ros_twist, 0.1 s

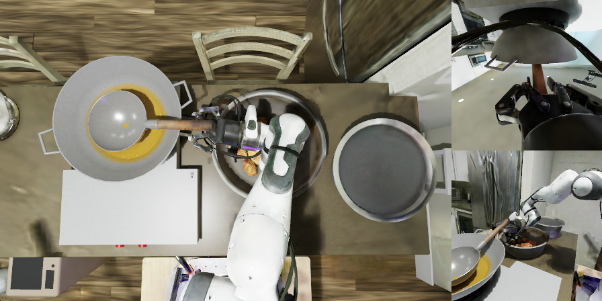R 606 110 239, 15 98 9, -99 15 0, 49. Camera 454 -13 1011, 10 1 -99, -1 -100 -1

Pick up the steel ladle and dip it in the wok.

twist: {linear: {x: -0.022, y: -0.122, z: -0.040}, angular: {x: -0.54, y: 0.09, z: 0.03}}
gripper: {position: 0.069}
